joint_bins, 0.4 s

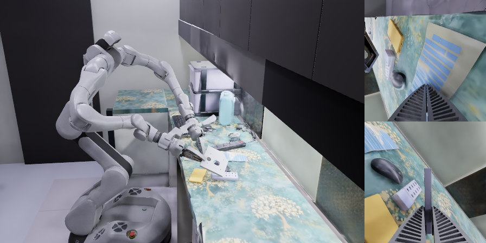R joints -61 -70 -28 -134 22 -44 -34, 550 -291 117, 91 -5 -41, 32 -55 77, 13. L joints -14 48 108 -93 26 -4 -3, 545 -22 16, 40 -68 -62, -32 53 -79, 0. Camera 618 -1758 854, -11 93 -34, 99 12 0

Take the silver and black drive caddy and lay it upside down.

146 126 109 140 95 107 150 0 128 128 128 128 128 128 128 0
